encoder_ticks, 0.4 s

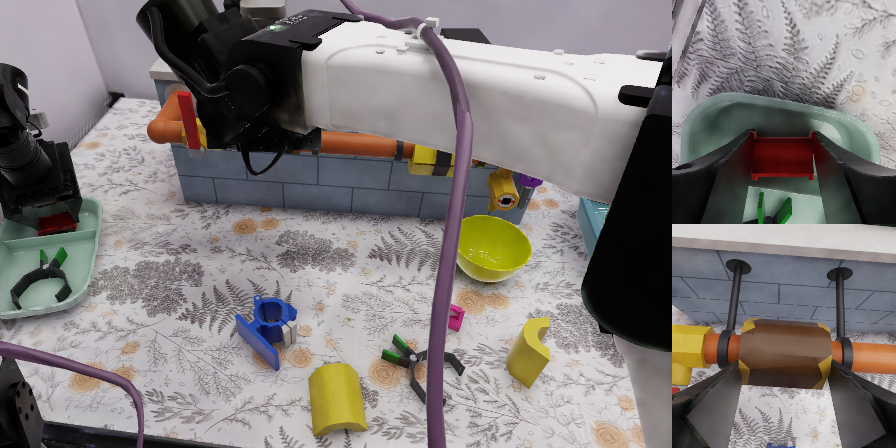R joints 63 122 115 -35 49 32, 350 121 222, 90 7 -44, 11 -99 5, 71. L joints 25 108 65 -22 -4 -7, 356 478 20, 37 23 -90, 54 -84 0, 48. Camera -113 2 519, 72 5 -69, 11 -99 4
2763,3435,3356,1645,2611,2418,71,2329,3272,2792,1800,2006,1973,48

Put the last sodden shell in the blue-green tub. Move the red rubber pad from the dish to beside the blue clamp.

2771,3442,3464,1537,2611,2435,31,2326,3179,2816,1699,2014,1982,6
